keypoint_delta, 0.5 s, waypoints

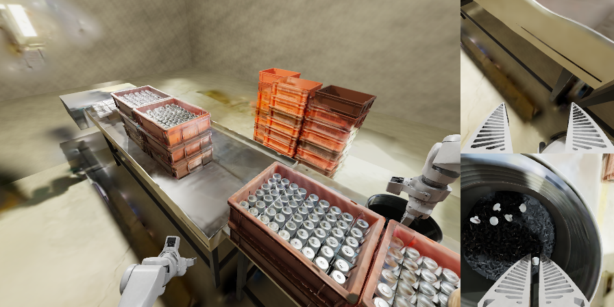R 666 645 421, 15 99 1, 71 -12 69, 13. L -216 846 384, -2 86 50, 100 3 0, 119. Base. Camera 799, 0 58 81, 100 0 0

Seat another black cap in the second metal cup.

R442413517498499506477505491 B500500500
